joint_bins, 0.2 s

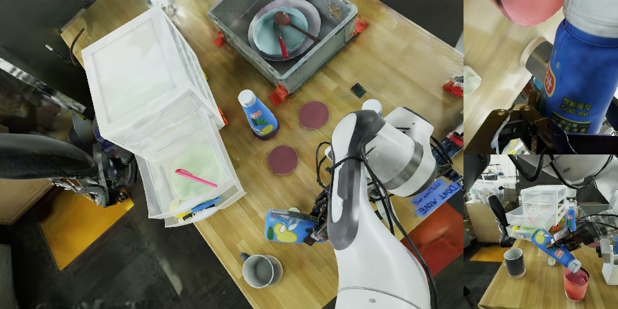R joints -38 68 31 -56 1 64 -91, 525 -96 142, -64 60 -48, -66 -12 74, 66. Camera 467 -203 979, 26 35 -90, 11 -94 -33

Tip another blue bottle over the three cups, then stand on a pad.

128 123 127 121 126 133 130 80
